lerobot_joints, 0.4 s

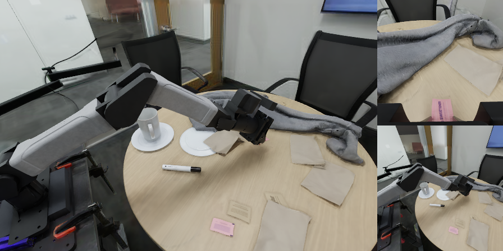R joints -9 161 122 6 -5 -4, 672 -97 65, 84 -4 -54, -4 -100 1, 31. Camera 239 -413 535, 35 70 -62, 86 -50 -8
{"j1.pos": -9.3, "j2.pos": 161.4, "j3.pos": 122.2, "j4.pos": 6.2, "j5.pos": -5.4, "j6.pos": -4.4, "grip.pos": 42}

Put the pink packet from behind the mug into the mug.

{"j1.pos": -6.1, "j2.pos": 144.5, "j3.pos": 110.9, "j4.pos": -6.2, "j5.pos": -1.8, "j6.pos": -3.7, "grip.pos": 39}
